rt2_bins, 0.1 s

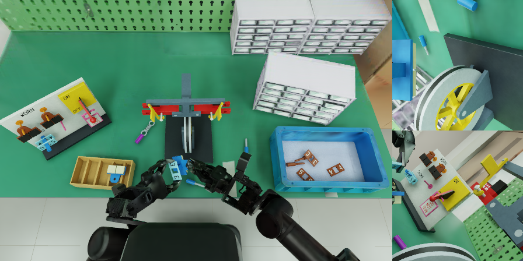R 390 4 193, 50 87 -3, 65 -40 -65, 5. L 366 57 195, 64 -57 -52, 75 31 58, 66. Camera 138 -19 990, 43 1 -90, 2 -100 0

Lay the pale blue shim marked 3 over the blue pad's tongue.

0 128 128 128 128 128 128 255 130 127 126 128 128 128 194
